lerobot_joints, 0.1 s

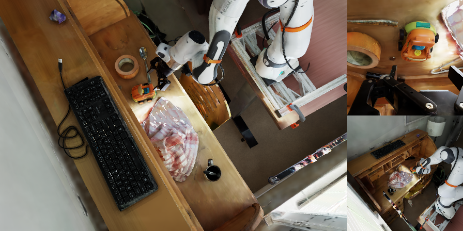R joints -44 24 28 -142 8 201 -22, 585 -174 122, 59 -9 -80, 16 99 0, 89. Camera 759 337 1335, -15 -25 -96, -88 47 1
{"j1.pos": -44.3, "j2.pos": 23.8, "j3.pos": 27.8, "j4.pos": -141.7, "j5.pos": 8.0, "j6.pos": 200.9, "j7.pos": -22.2, "grip.pos": 100}

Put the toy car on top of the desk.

{"j1.pos": -37.6, "j2.pos": 27.2, "j3.pos": 23.1, "j4.pos": -138.7, "j5.pos": 12.8, "j6.pos": 202.8, "j7.pos": -23.0, "grip.pos": 100}
